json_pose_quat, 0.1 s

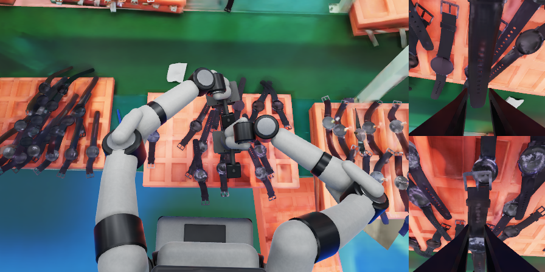R 363 -55 121, 11 2 -99, -12 99 0, 19. L 520 -26 117, 13 3 -99, -24 97 0, 29. Camera 53 15 1171, 31 1 -95, 4 -100 1
{"right": {"position": [0.363, -0.055, 0.121], "rotation": [0.055, -0.062, 0.997, 0.005], "gripper": 0.019}, "left": {"position": [0.520, -0.026, 0.117], "rotation": [0.068, -0.121, 0.990, 0.006], "gripper": 0.029}}

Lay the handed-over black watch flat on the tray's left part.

{"right": {"position": [0.362, -0.055, 0.120], "rotation": [0.057, -0.059, 0.997, 0.003], "gripper": 0.011}, "left": {"position": [0.520, -0.028, 0.116], "rotation": [0.067, -0.121, 0.990, 0.007], "gripper": 0.016}}
